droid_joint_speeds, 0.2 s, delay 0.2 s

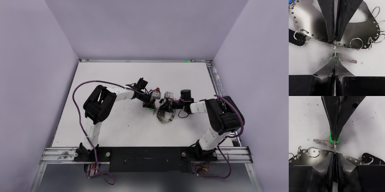R joints 12 100 34 20 -60 -41, 289 -106 38, 16 92 -36, 98 -17 -1, 2. L joints -37 123 79 -15 52 44, 296 -63 33, -23 -81 -54, -97 18 15, 2. Camera -110 11 854, 52 -1 -86, -1 -100 0

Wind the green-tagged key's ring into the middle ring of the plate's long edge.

[0.00, 0.00, 0.00, 0.00, -0.01, 0.00, 1.00, 0.01, -0.01, -0.03, 0.01, 0.00, 0.01, 1.00]
